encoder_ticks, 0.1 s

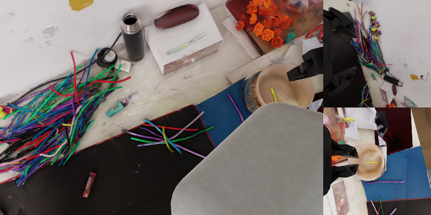R joints -83 -103 96 -125 33 -49 62, 241 -402 171, 6 -1 -100, 23 97 0, 18. L joints 33 8 59 -140 0 45 -77, 266 444 216, 74 -31 -60, -37 -93 1, 92. Camera 160 70 905, 23 -11 -97, -44 -90 0
1100,877,3145,624,2423,1487,2749,18,2421,2139,2721,458,2044,2565,1177,92

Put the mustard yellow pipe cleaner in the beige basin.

1099,901,3151,626,2417,1508,2758,18,2421,2139,2721,458,2044,2565,1177,92
